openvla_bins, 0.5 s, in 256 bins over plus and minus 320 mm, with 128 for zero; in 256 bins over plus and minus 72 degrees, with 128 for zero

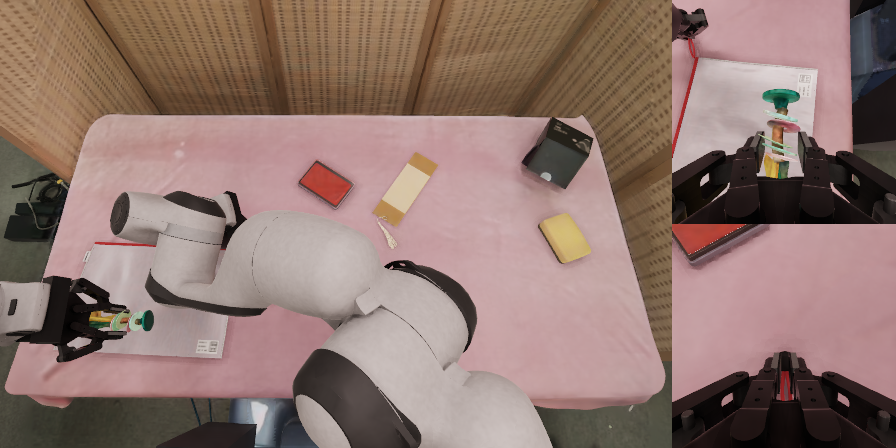R -186 32 880, 48 15 86, 32 89 -33, 8. L -396 176 677, 44 29 85, 7 93 -36, 31. Camera 870, 2 -35 -94

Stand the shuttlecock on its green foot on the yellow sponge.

128 128 128 128 128 128 0 128 128 128 128 128 128 93
